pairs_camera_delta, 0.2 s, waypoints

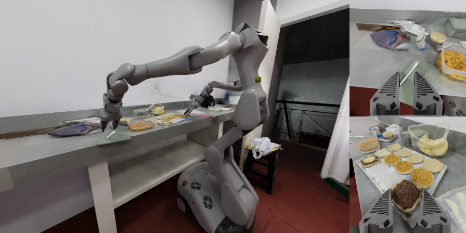R 116 -21 1288, -65 75 15, -4 -23 97, 104. L -395 72 742, -44 65 62, 72 -16 68, 52. Camera 300, 0 -98 -22

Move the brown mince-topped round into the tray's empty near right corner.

R: position x=+1 y=+12 z=+1 rotation rx=-0.1 ry=+0.2 rz=+0.0 grip=-2 | L: position x=+0 y=+1 z=+0 rotation rx=+0.1 ry=+0.1 rz=+0.0 grip=-1
